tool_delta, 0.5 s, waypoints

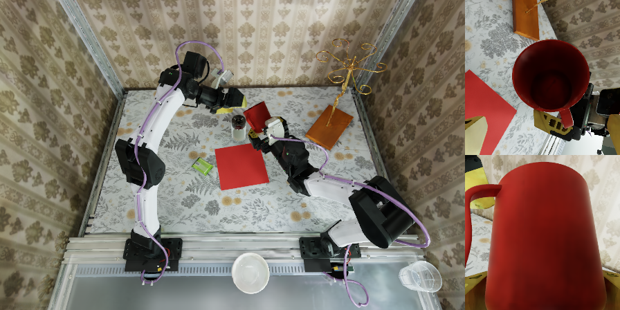R 87 709 526, -45 3 89, 88 -18 44, 75. L -2 645 554, 85 52 0, 47 -76 -44, 93. Camera 933, -2 87 50, 100 2 0

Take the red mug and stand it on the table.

R500500500500500500494 L503501551498502499501
